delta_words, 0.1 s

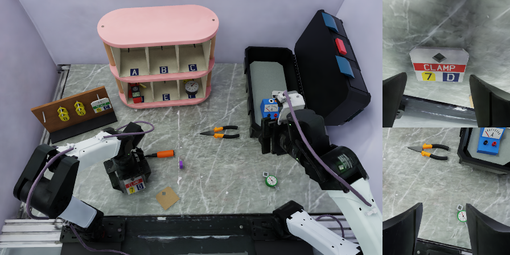R 238 677 390, -18 58 79, 98 0 22, 54. L -184 943 342, -1 100 -2, 91 2 42, 80. Camera 961, 2 85 52, 100 -2 0

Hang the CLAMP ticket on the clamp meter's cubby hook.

R right 0 tipaway 0 open 1 L right 1 down 5 cw 1 open 1
